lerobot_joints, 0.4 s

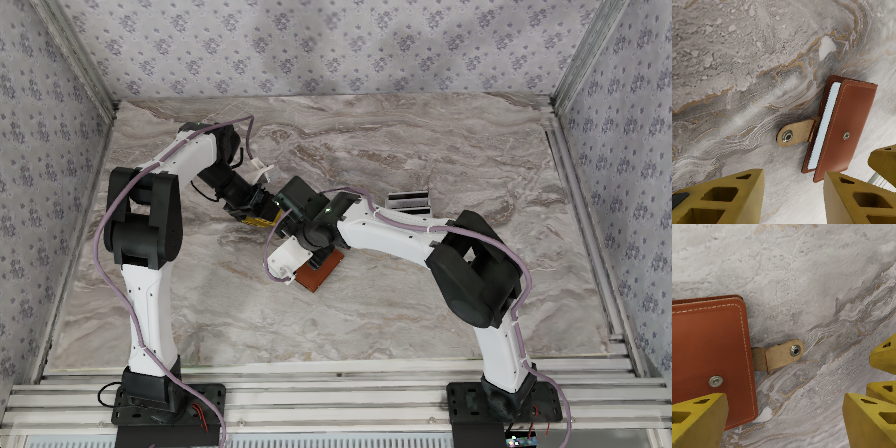R joints 52 116 85 -32 0 -90, 300 76 74, 27 35 -90, 55 71 45, 60. L joints -11 127 97 -71 39 17, 357 136 64, -26 -59 -76, -29 -71 65, 28. Camera -166 -7 970, 50 0 -87, 0 -100 -1
{"right_j1.pos": 51.8, "right_j2.pos": 115.6, "right_j3.pos": 84.7, "right_j4.pos": -32.5, "right_j5.pos": -0.2, "right_j6.pos": -90.0, "right_grip.pos": 64, "left_j1.pos": -11.3, "left_j2.pos": 127.4, "left_j3.pos": 96.9, "left_j4.pos": -71.0, "left_j5.pos": 39.1, "left_j6.pos": 16.6, "left_grip.pos": 30}

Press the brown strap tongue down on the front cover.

{"right_j1.pos": 51.3, "right_j2.pos": 107.7, "right_j3.pos": 66.8, "right_j4.pos": -13.7, "right_j5.pos": -0.6, "right_j6.pos": -90.3, "right_grip.pos": 18, "left_j1.pos": -11.8, "left_j2.pos": 127.6, "left_j3.pos": 95.5, "left_j4.pos": -69.2, "left_j5.pos": 39.1, "left_j6.pos": 16.0, "left_grip.pos": 30}
